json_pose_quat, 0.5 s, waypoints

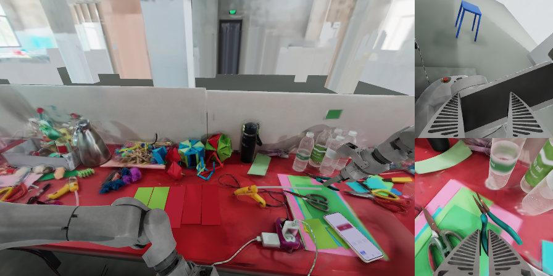R 603 -517 52, 39 18 -90, 43 -90 0, 14. L 110 -6 2, -51 -51 -69, -86 32 39, 100. Base. Camera 42 26 612, 87 0 -49, 0 -100 -1
{"right": {"position": [0.603, -0.517, 0.052], "rotation": [0.048, -0.952, -0.213, -0.216], "gripper": 0.014}, "left": {"position": [0.110, -0.006, 0.002], "rotation": [0.389, 0.582, -0.713, 0.042], "gripper": 0.100}, "base": [0.000, 0.000, 0.000]}

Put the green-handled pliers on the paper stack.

{"right": {"position": [0.601, -0.518, 0.050], "gripper": 0.000}, "left": {"rotation": [0.387, 0.582, -0.714, 0.045]}, "base": [-0.001, -0.001, 0.000]}
